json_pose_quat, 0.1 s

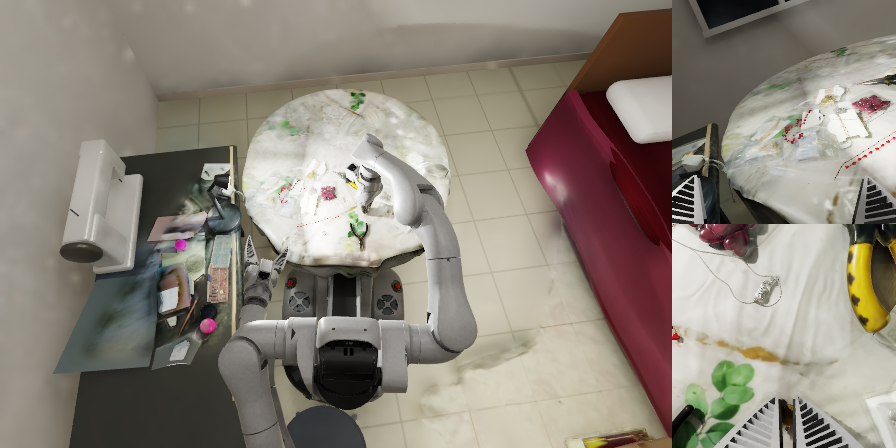R 569 -69 16, 0 0 -100, 73 -68 -1, 9. L 364 263 122, 94 1 -35, -11 -94 -31, 119. Camera -163 20 1300, 46 1 -89, 3 -100 0
{"right": {"position": [0.569, -0.069, 0.016], "rotation": [0.003, -0.917, -0.400, 0.001], "gripper": 0.009}, "left": {"position": [0.364, 0.263, 0.122], "rotation": [0.099, -0.810, 0.134, -0.562], "gripper": 0.119}}

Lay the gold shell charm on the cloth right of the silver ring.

{"right": {"position": [0.565, -0.065, 0.042], "rotation": [0.000, -0.900, -0.436, -0.002], "gripper": 0.005}}
